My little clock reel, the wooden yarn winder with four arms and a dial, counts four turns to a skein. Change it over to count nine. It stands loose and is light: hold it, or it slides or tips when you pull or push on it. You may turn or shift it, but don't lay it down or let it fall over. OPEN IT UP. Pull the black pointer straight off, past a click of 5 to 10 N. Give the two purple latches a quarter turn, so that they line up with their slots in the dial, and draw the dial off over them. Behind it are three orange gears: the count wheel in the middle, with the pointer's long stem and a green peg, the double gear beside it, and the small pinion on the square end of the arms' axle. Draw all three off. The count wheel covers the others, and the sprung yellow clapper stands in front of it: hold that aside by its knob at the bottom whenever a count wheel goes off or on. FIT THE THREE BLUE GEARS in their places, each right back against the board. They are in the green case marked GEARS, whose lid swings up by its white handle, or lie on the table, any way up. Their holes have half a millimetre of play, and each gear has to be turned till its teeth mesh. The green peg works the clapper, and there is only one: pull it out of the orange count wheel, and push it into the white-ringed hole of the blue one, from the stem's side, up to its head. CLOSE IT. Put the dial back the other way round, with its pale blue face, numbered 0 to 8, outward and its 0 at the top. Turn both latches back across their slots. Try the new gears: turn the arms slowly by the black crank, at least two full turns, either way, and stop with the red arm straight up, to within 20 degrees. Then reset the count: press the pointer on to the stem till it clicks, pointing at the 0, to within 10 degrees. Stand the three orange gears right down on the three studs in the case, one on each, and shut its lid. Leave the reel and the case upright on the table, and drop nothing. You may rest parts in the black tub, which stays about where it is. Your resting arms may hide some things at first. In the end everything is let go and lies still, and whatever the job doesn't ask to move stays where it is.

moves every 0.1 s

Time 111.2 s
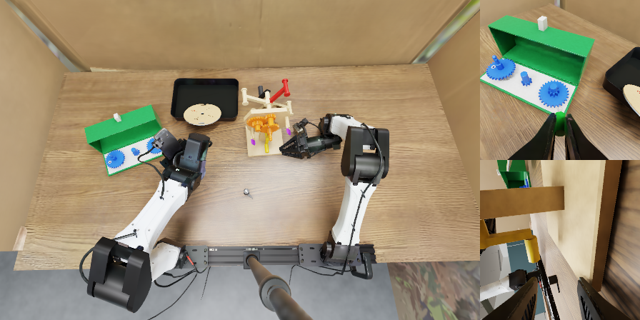C571 R535715332405530489530595500033 L438686326437551559566496575009

R483487502503503508500 L474495500505488488500
R488486501501501505500 L475497500505488488500
R494487502500501503500 L472499499503486486500
R497487503502501502500 L464500499502483484500
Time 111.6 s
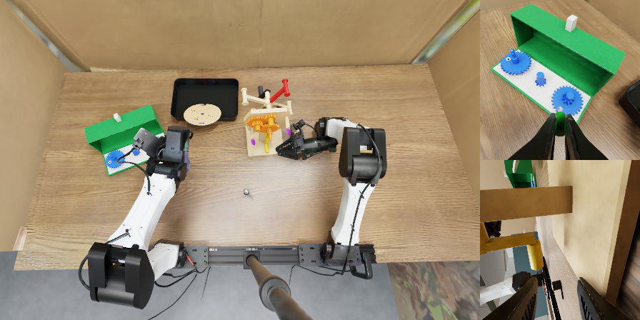C571 R532715331404527490527596500033 L427685325435559549552487585009

R497487503502501502500 L465502500503482483500
R497487503503501502500 L467504500503483483500
R498488504503501502500 L468504500503482483500
R498490504502501502500 L469504500503482482500
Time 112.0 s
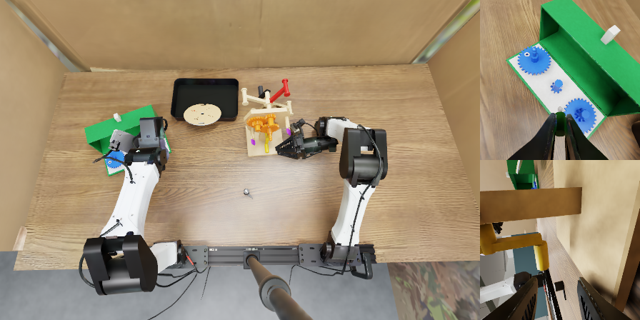C571 R532714332404527491527596501033 L414687324438570535530480593009

R499493502 L470504500504482482500
R499497501 L471504500504483482500
R500498501 L473505500503483482500
L474505501503483482500
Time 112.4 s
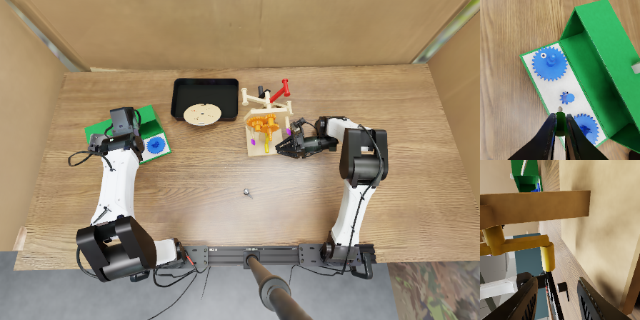C571 R532712332404525492525597501033 L403688323447582523505476597009

L474506502503483482500
L475507502503484482500
L476508501503484481500
L477509501502484481500
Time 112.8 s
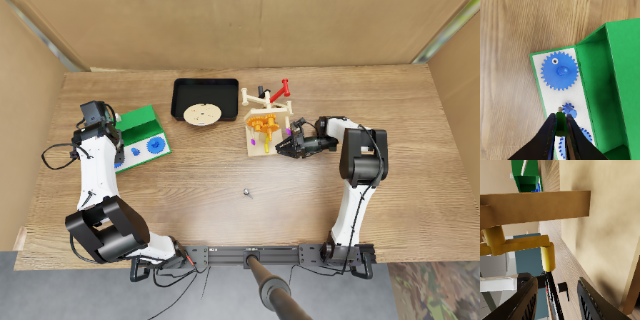C571 R532712332404525492525597501033 L394690322461591513482478596009

L478509503502484481500
L479511504502485481500
L480512504503485481500
L481514503502485480500
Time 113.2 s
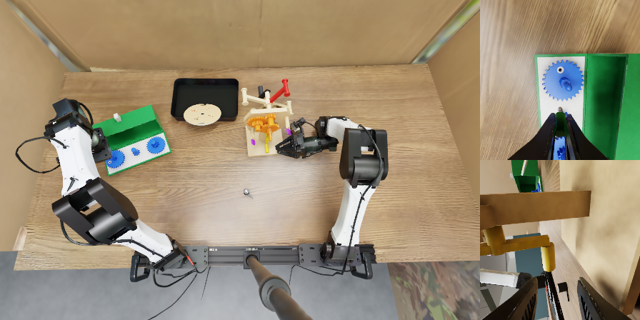C571 R532712332404525492525597501033 L386692322476597508463483592009

L482515504502485480500
L484518505502486480500
L486518505502487481500
L492513504502491486500
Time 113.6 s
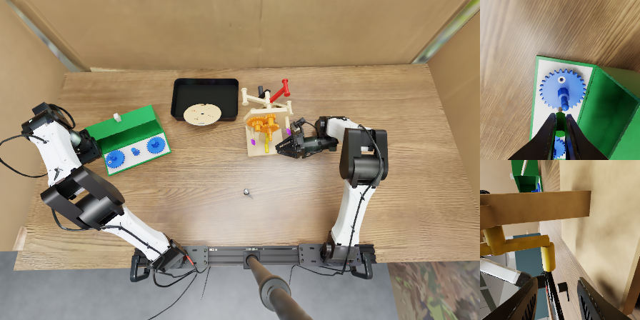C571 R532712332404525492525597501033 L379698322498600505445495583009

L495512504502492489500
L497511503502493491500
L497511502501494492500
L499512500500496494500
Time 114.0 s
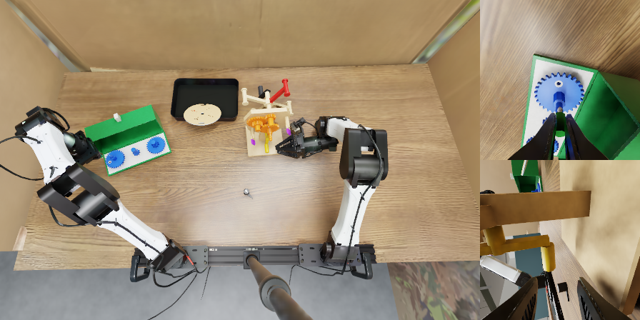C571 R532712332404525492525597501033 L377701323506600507440498580009

L500512500500498497500
L500511501
L501513499
L502516497
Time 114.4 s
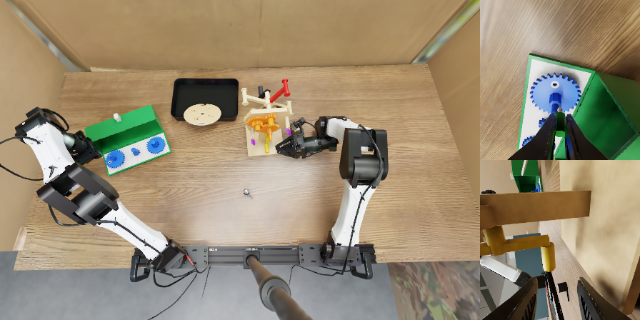C571 R532712332404525492525597501033 L376702324507599509439497579009

L504517495498499498500
L505515494497500497500
L504512494497500497500
L504510495497500498500
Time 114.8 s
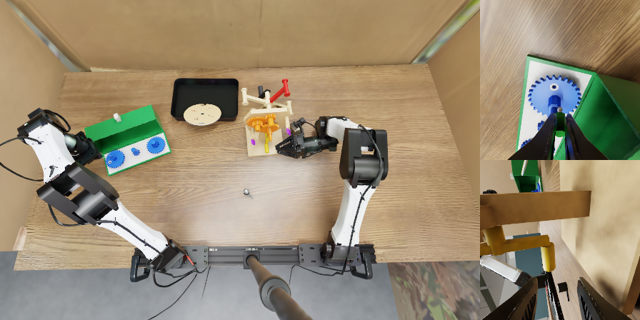C571 R532712332404525492525597501033 L376704324507599509439497579009

L503510495498500498500
L503510495498500498500
L503509495498500498500
L502506497
L501504498
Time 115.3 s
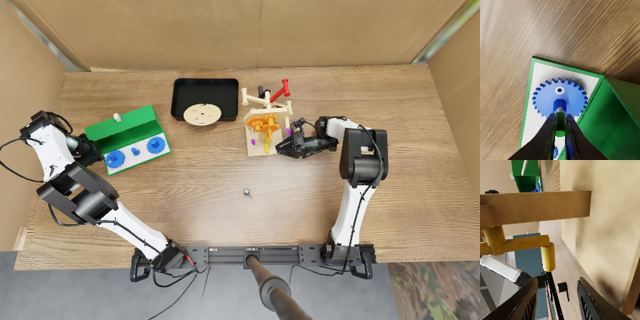C571 R532712332404525492525597501033 L377706323509599507438500579009

L500502499
hold
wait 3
L500504500501500499500
L500508500502500498500
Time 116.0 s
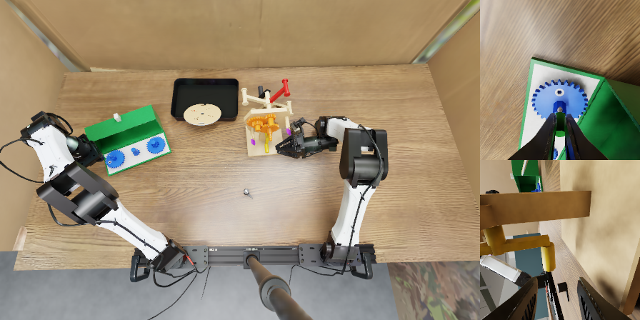C571 R532712332404525492525597501033 L377706323509599508438499579009

L501510500502500497500
L502509499501501497500
L502509500
L502507500
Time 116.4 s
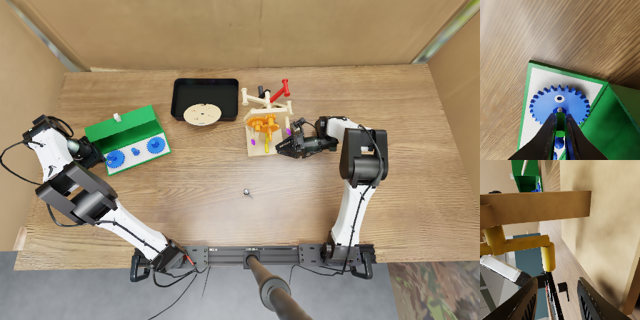C571 R532712332404525492525597501033 L377709323511599509438500578009

L502507500
L501507500
L501505500
L501504499
